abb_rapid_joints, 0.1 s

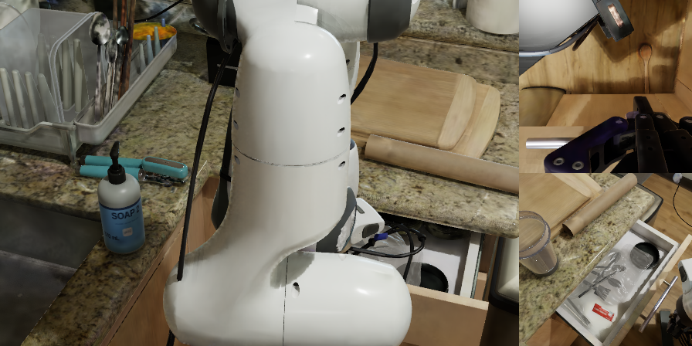R joints -22 7 -3 -170 13 178 -4, 275 -154 103, 2 -1 -100, 58 81 0, 0. Camera -574 204 1063, 77 -23 -59, -29 -96 0
MoveAbsJ [-21.9,6.7,-3.4,-169.8,13.4,177.6,-4.2], vmax, fine, tool0;
g_MoveTo 0.0;

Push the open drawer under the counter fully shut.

MoveAbsJ [-33.3,16.6,5.3,-165.9,14.5,186.3,-8.9], vmax, fine, tool0;
